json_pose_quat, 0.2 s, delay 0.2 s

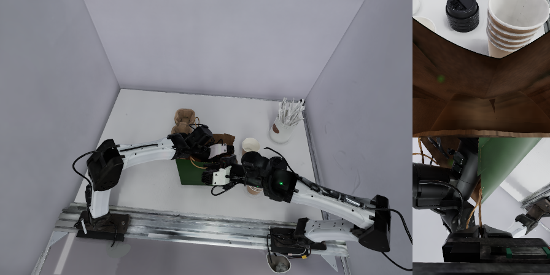R 154 -9 314, 31 88 -36, -74 -2 -67, 3. L 255 -66 153, 4 -72 -69, -100 -7 1, 26. Camera -163 -13 986, 54 2 -84, 8 -100 3
{"right": {"position": [0.154, -0.009, 0.314], "rotation": [0.552, -0.703, 0.432, 0.120], "gripper": 0.003}, "left": {"position": [0.255, -0.066, 0.153], "rotation": [0.273, 0.673, -0.626, 0.284], "gripper": 0.026}}

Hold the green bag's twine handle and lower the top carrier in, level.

{"right": {"gripper": 0.000}, "left": {"position": [0.257, -0.067, 0.157], "rotation": [0.275, 0.670, -0.626, 0.289], "gripper": 0.024}}
